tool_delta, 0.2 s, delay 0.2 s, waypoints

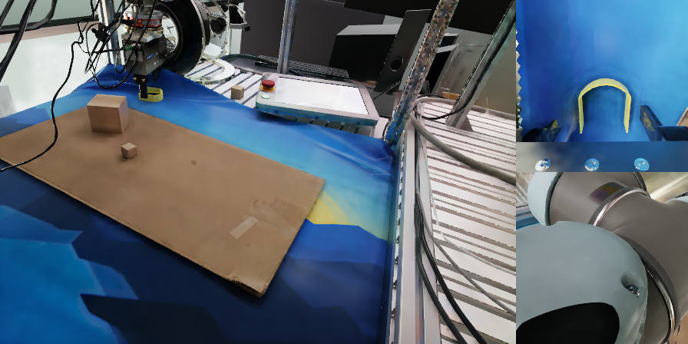R -250 330 783, 0 100 0, -12 0 -99, 78. Camera 354, 7 58 81, 99 -12 0

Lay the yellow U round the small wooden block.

R500500508500500500466
